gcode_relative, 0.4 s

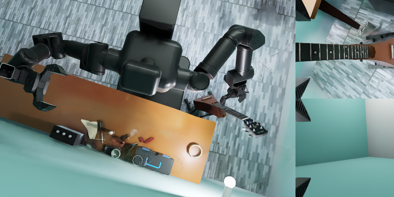R 215 -239 802, 6 88 47, 100 -4 -7, 108. L -55 568 73, 41 21 -89, -47 88 -1, 108. Camera 283 76 1494, -17 -4 -99, -25 97 0

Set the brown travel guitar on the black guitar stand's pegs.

T2 G91 G1 X-35.5 Y-20.1 Z29.2 A0.0 B0.1 C0.0 S107.8
